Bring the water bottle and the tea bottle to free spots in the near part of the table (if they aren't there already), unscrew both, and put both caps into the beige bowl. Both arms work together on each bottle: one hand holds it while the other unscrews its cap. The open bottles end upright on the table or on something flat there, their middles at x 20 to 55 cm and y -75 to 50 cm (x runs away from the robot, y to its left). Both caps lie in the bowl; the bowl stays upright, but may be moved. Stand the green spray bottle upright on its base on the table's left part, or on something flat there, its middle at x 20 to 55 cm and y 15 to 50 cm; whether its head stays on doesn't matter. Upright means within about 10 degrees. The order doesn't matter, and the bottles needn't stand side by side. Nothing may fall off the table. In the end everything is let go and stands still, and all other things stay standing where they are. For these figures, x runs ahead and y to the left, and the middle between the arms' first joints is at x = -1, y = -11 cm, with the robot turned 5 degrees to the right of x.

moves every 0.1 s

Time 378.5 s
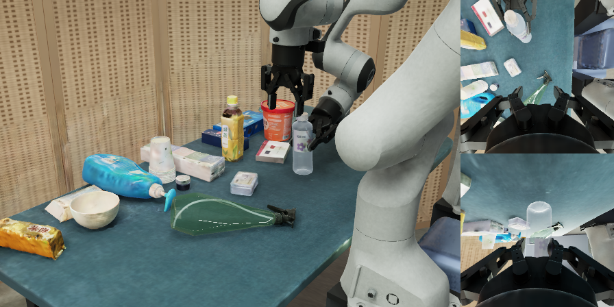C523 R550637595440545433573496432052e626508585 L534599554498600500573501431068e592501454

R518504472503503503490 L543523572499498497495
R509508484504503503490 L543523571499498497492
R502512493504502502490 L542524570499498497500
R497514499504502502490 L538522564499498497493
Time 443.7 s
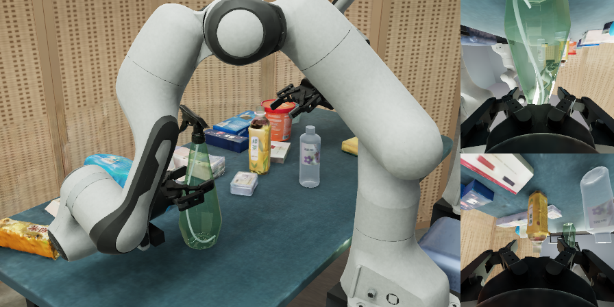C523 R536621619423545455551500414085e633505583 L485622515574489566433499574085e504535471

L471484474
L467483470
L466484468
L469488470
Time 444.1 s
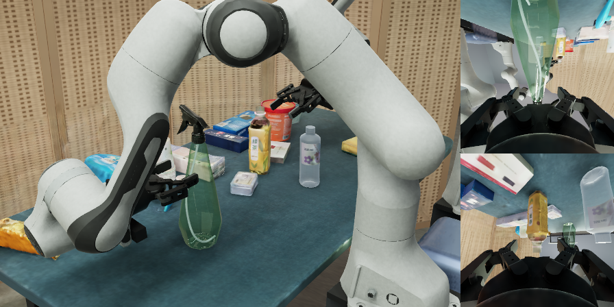C523 R536621619423545455551500414085e633505583 L476615508573490567432498573085e504536468

L473491473
L480496479
L485499484
L491502489
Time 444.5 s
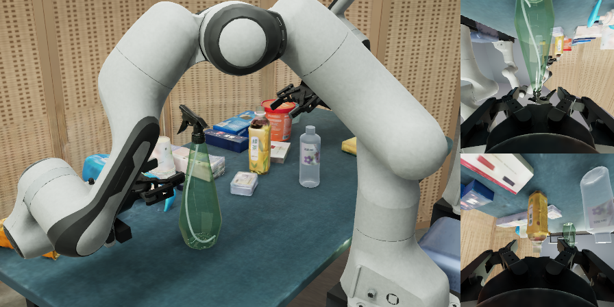C523 R536621619423545455551500414085e633505583 L471613503573490567432498573085e502538465

L494503492
L496503494
L497502494
L498502494
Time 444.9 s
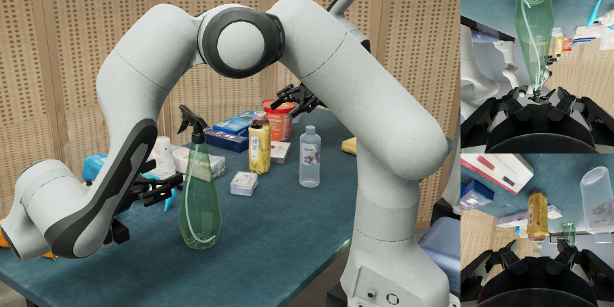C523 R536621619423545455551500414085e633505583 L470613503573490567432499574085e502539465

L498502494
L498502494
L498501495
L499501497
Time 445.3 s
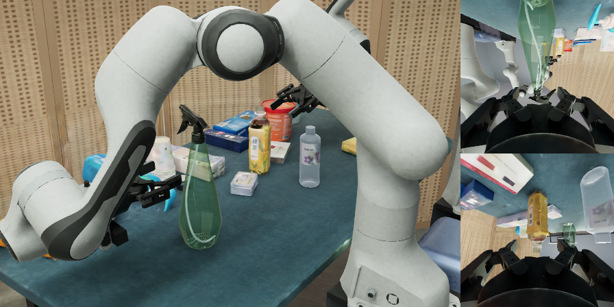C523 R536621619423545455551500414085e633505583 L469613501574490567433500574085e501540464

hold
hold
L501499502
L501499502
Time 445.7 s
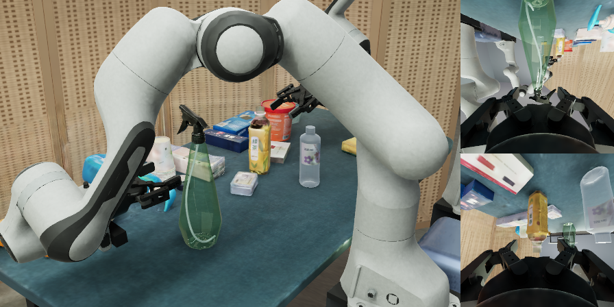C523 R536621619423545455551500414085e633505583 L469613501574490567433500574085e501541464

hold
hold
hold
hold
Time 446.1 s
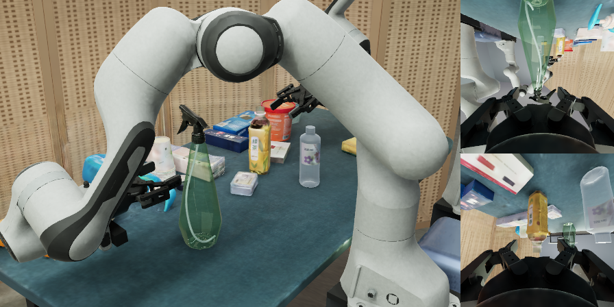C523 R536621619423545455551500414085e633505583 L469613501574489566433500574085e501541464

hold
hold
hold
hold
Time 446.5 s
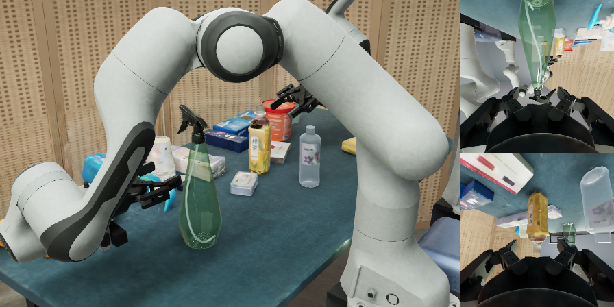C523 R536621619423545455551500414085e633505583 L469613501574489567433500574085e501541464

hold
hold
hold
hold
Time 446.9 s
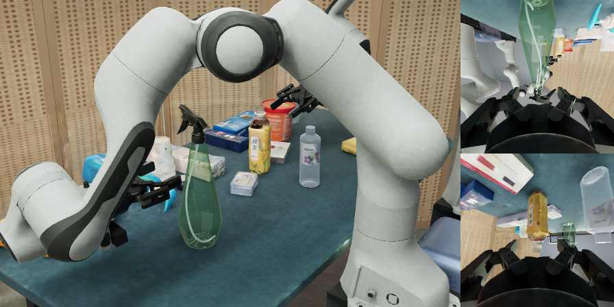C523 R536621619423545455551500414085e633505583 L469613501574489567433500574085e501541464

done
